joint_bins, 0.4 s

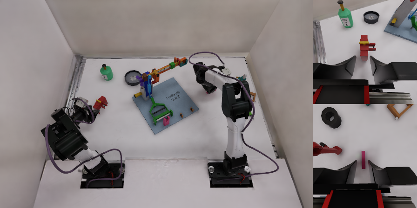R joints 14 126 96 -48 45 76, 465 -287 40, 31 -65 -70, -91 -41 -3, 38. L joints 41 90 27 24 65 37, 319 392 65, 84 -47 -26, -48 -87 0, 50. Camera -169 41 950, 50 1 -87, -1 -100 -1

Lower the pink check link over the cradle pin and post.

127 129 129 127 127 128 103 122 134 128 135 126 124 134
